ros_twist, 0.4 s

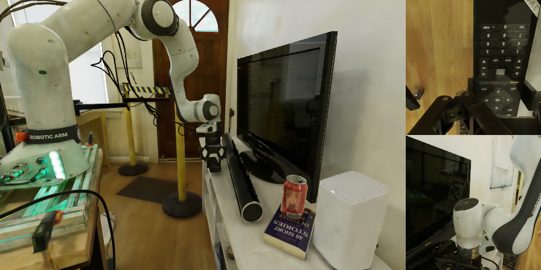R 574 132 27, -4 -18 -98, 95 -30 2, 56. Camera 167 -666 433, 39 88 -27, 92 -40 0

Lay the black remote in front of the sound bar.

twist: {linear: {x: -0.002, y: 0.001, z: -0.003}, angular: {x: 0.00, y: 0.00, z: 0.01}}
gripper: {position: 0.015}
